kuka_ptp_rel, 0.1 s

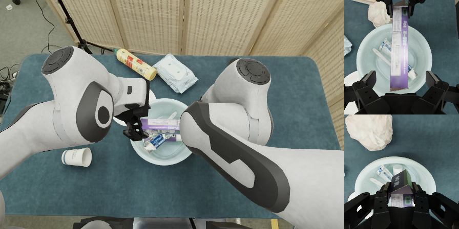R joints 24 -15 -3 -153 17 140 53, 380 -67 199, -1 22 -98, -100 -2 1, 35. L joints -19 -25 4 -156 -28 134 47, 370 91 243, 1 -38 -92, -100 -5 1, 85. Camera 144 4 860, 38 1 -93, 6 -100 1

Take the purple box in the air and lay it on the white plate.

R: GRIP(34.9)
L: PTP_REL {A1 -0.48, A2 0.92, A3 0.04, A4 -0.16, A5 -0.70, A6 1.04, A7 0.49}
L: GRIP(84.8)
